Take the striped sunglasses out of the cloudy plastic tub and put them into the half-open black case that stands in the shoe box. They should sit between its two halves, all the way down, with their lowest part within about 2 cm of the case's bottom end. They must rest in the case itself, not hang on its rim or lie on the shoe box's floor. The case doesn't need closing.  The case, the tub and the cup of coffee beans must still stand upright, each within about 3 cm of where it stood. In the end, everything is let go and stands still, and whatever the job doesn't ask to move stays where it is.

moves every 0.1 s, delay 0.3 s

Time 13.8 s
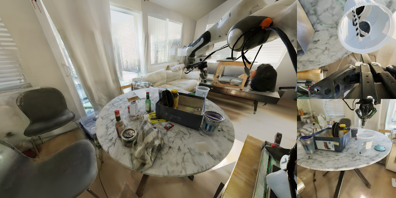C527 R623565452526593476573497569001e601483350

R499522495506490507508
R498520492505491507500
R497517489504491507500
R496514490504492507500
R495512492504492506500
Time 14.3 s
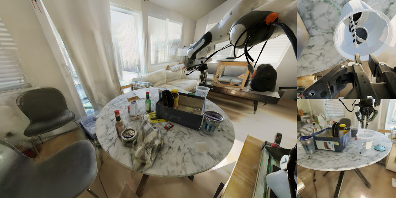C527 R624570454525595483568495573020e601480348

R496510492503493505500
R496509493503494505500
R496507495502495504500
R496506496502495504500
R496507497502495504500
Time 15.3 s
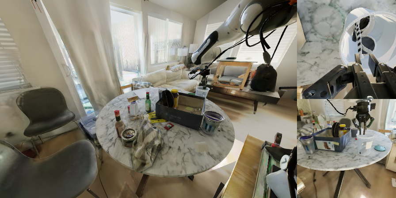C527 R624579451517598494559495581020e602473342

R497499501
R498499501
hold
hold
hold
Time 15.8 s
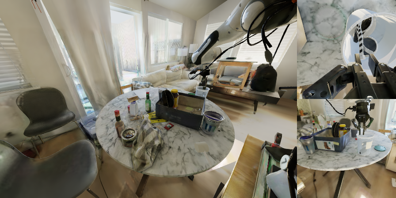C527 R623579450516598494557495582020e602472341

hold
hold
hold
hold
hold
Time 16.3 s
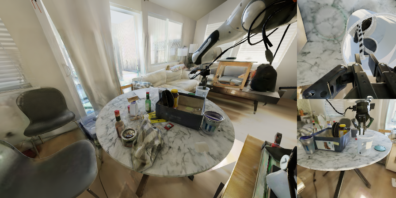C527 R624579450516599494557496582020e603472342

R501503500500501501500
R502506500500501503500
R504512499501501506500
R507518499501501508500
R508522499501501507500
R507523499501500505500
R504519499
R501518500
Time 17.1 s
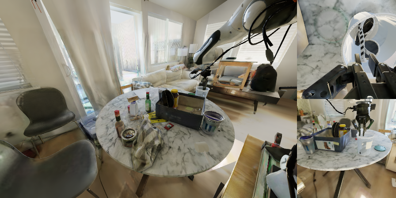C527 R624581450509599495558499581020e604472342

R500516501
R501516501
R503516501
R504517501
R504515501
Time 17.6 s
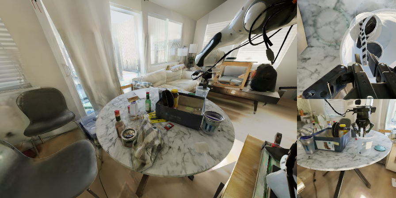C527 R625586449505600495558501581020e606473343

R503514501
R503511501
R503509501
R503508501
R503507501
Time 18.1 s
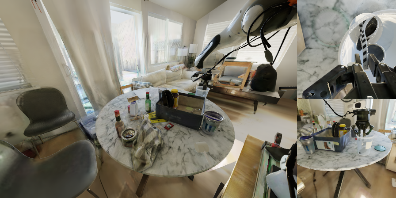C527 R625589449505600495558501581020e606474344

R502507500
R502505500
R501503500
R501502500
R501502500
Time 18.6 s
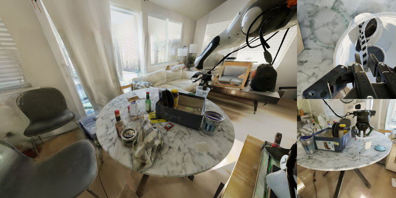C527 R625590450506600495558501581020e605474345

R501502500
R501502500
R501502500
R501502500
R501502500
R501502500
R501502500
R501502501500500499494
R501502502499499499494
R501502504
R502502506499497498500
R502501508499496498500
R503502508498494498500
R505502508498491498500
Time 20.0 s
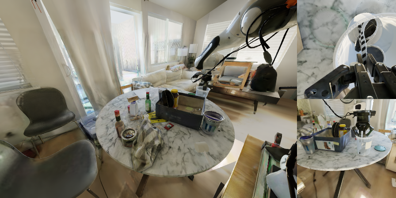C527 R626590450506600496558500582014e605475345

R506503507498489498500
R508503507498488498500
R507498510499487499500
R505495508499488499500
R503493508500490499500
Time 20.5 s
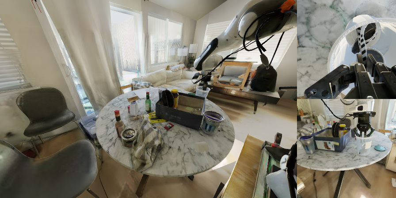C527 R626592452507600496550500587014e605477346

R502491507500493499500
R501490506500496499500
R501489505
R501489505
R501489505
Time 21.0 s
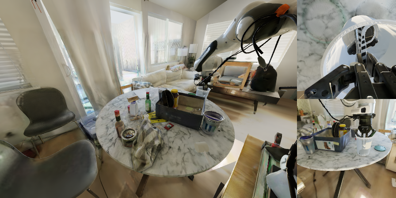C527 R628594453508600496540501592014e606478348

R500490503
R499492501
R499494498
R498496497
R498497496
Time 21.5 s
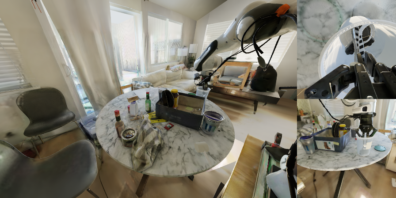C527 R628593455509600497537499593014e606479348

R498498496
R499498497
R499499498
R500500498
R500501498
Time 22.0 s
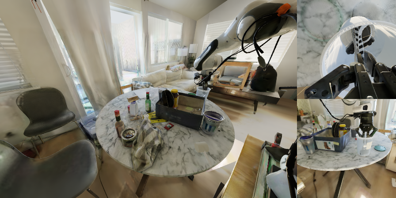C527 R628592455509600496537500593014e607478348

R500501498
R500501498
hold
hold
hold
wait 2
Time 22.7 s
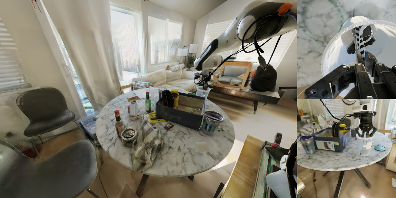C527 R628592454509600496538501592014e607478348

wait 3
R501501500500500500506
R503501500500500500506
R505501498
R508501497
R509500497
R509500498
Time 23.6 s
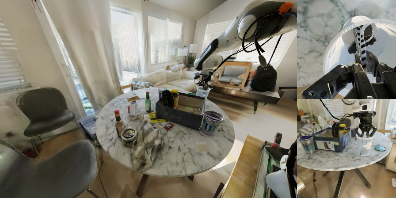C527 R628592454508600495538501592020e607478348

R508499499
R506499500
R505500501
R505500501
R505500501
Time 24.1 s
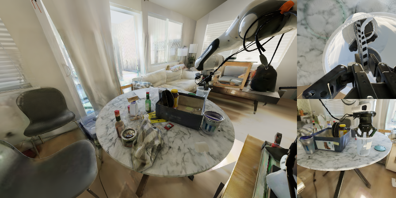C527 R629592452508600495539501592020e607477347

R504500501
R503500501
hold
hold
hold
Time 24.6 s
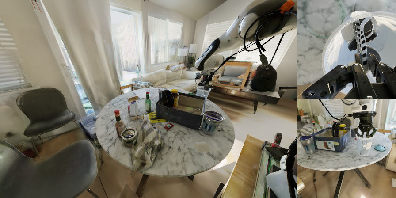C527 R630592453509600495539501592020e607477347

hold
hold
R499500500501500500480
R499500500501500500480
R499500500500500500483
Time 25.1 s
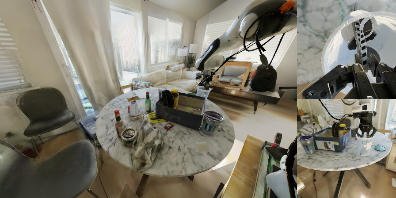C527 R631592453509600496538501592020e607477347

R499500499500500500492
R499500499500500500493
R499500499500500500493
hold
hold
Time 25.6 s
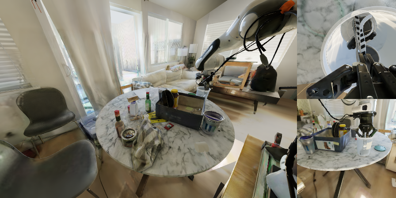C527 R631592453509600496538500592008e607477347

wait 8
R500498501
R499497501499500498493
R498493501498500496493
R497489502497500493493
R497482501495501489493
R496477502494502486493
R495470503492502483493
R495467504492502480493
R496461506492501478493
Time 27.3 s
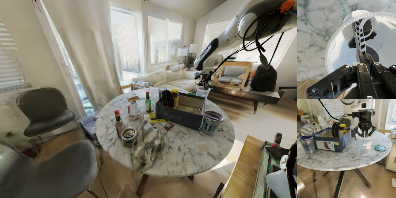C527 R629589452514599495536500593008e605477346

R498458508493500477493
R500452509494496479493
R501447510495492481493
R502442509497488484493
R503439507497485486493
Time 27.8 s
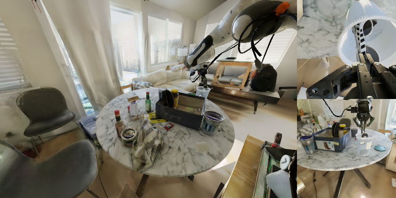C527 R626575451535593487533501594008e598477345

R497443499497483489493
R491448492497481491493
R480463481497479494493
R472478471497478496493
R475490473498482498493
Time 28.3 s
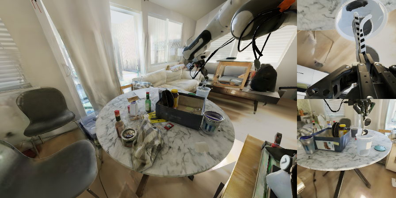C527 R624553454553584494514498599008e594473339

R474497471499482500493
R473499470499481501493
R476499472499482501493
R472498470499481501493
R468498469500480502493
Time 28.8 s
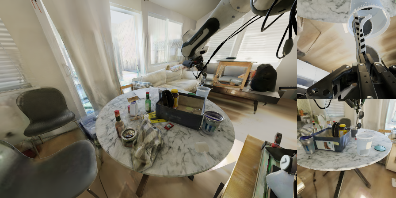C527 R614548447556583504492501600008e594464328

R470497472500481502493
R469497470500480502493
R468496470500480502493
R472495474500482501493
R470495473501481501493
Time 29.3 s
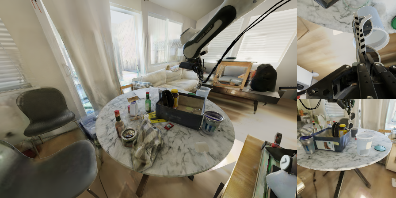C527 R603549436553583515470502595008e598455317

R469494473501480501493
R472494476501481501493
R470494474501481501493
R469494474501480501493
R472493477501482501493
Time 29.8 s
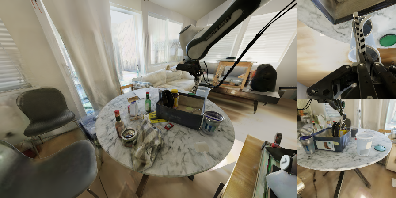C527 R590550426547584526448502586008e605450307

R471493476501481501493
R470493476501480501493
R473492479501482501493
R471492478501481501493
R469492477501480501493
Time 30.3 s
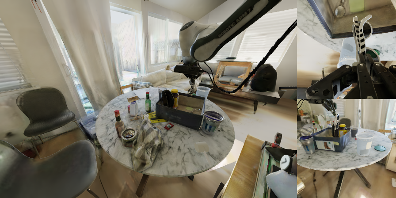C527 R578551415538586535430502571008e612447300

R472492480501482501493
R471493479501482501493
R472493480502483500493
R476493484502485500493
R479493487502487500493
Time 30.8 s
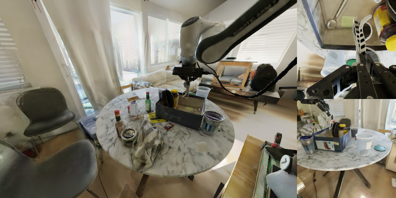C527 R565552405527587542415501552008e618446295

R482493491502490500493
R485493494502491500493
R489493497502493499493
R491493499502495499493
R492493501503496499493
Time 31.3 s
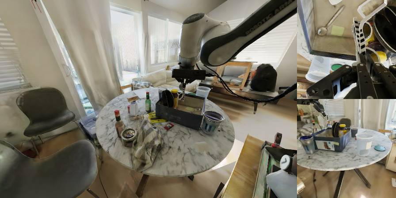C527 R556553396518587545407500537008e622445292

R492493502503497500493
R492494502503497500493
R494493503502498500493
R494493504502498500493
R493493504502498500493
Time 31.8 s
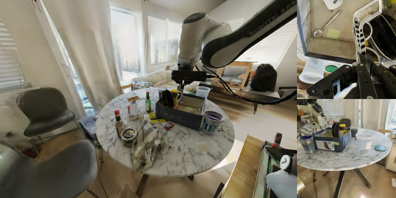C527 R553554393515587546405500531008e622445291

R495492505503498499493
R497492506
R498492507
R499492508
R499491508
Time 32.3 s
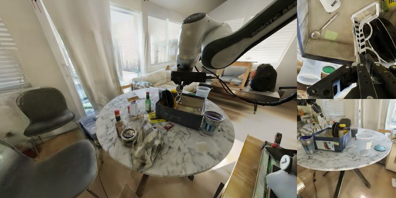C527 R551554391514587547404500529008e622445291

R499492508
R499493507
R500495505
R501498504
R502500502
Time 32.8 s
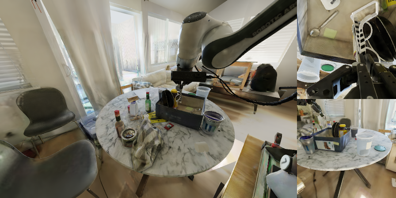C527 R550553392514587548404500527008e622445291

R502501501
R502501501
hold
hold
hold
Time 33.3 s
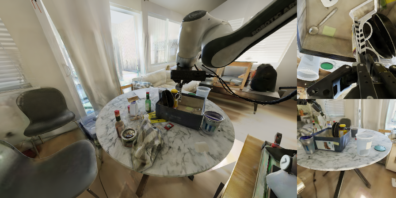C527 R550552393514586549404500527008e622445291

hold
hold
hold
hold
hold
hold
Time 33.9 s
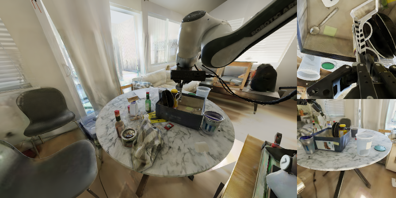C527 R550552393515586549404500528008e622445291

hold
R498503503501499500493
R497506506503499500493
R492515514508497498493
R487522520512495498493
R483530524513494498493
R481534525513494498493
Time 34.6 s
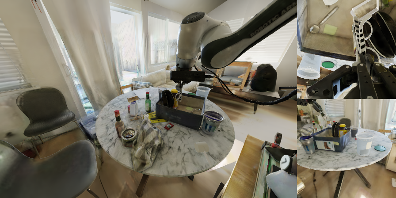C527 R550552394516585551404501528008e620445291

R481534524509495499493
R480533522506497500493
R480531520502498501493
R480530519
R481529518500497501493
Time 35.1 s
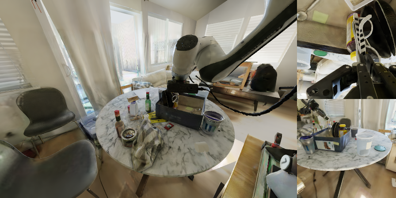C527 R547562402516574565403501523008e610447297

R482528518500497501493
R484525516499492501493
R486522514499487501493
R489517512498481501493
R492514510497476500493
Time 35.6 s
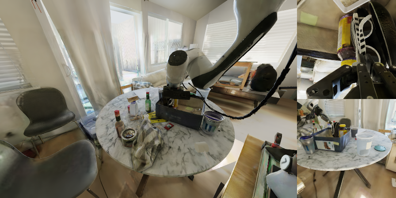C527 R541572409516572567402502521008e598451305

R494511508497474500493
R495510507497473500493
R496507503497481500493
R496508501497483500493
R493509499497484500493
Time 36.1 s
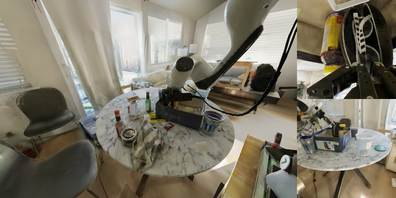C527 R538577413500573569400503496008e595453310

R493510498497485500493
R496511498497489500493
R497510497497492501493
R496509495496495501493
R495506494496496501493
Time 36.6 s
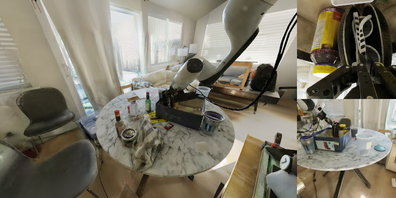C527 R538580415487573567403506475008e594455314

R496504494497497501493
R497503494497497501493
R498502494497498502493
R498502494497498502493
R499501495497499501493
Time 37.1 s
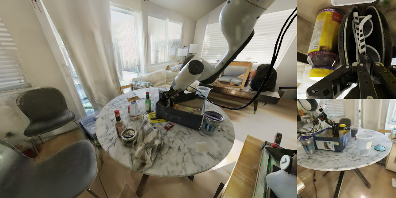C527 R537581416485573566404506472008e593456315

R499501497
hold
hold
hold
hold
